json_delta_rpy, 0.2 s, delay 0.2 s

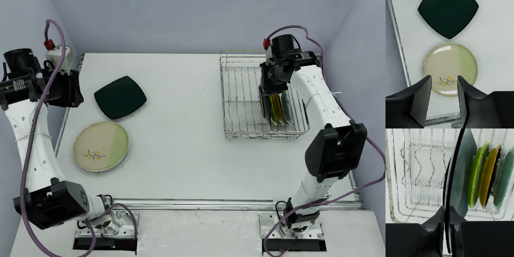R 408 -224 206, 46 11 -88, 11 -99 -7, 6. L 307 378 308, 69 -13 -72, -18 -98 0, 36. Camera -164 16 962, 49 1 -87, 1 -100 0

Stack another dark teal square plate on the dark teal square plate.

{"right": {"position": {"x": -4.1, "y": 18.6, "z": 10.5}, "rotation": {"roll": -2.4, "pitch": 0.2, "yaw": 0.4}, "grip": 0.00}}
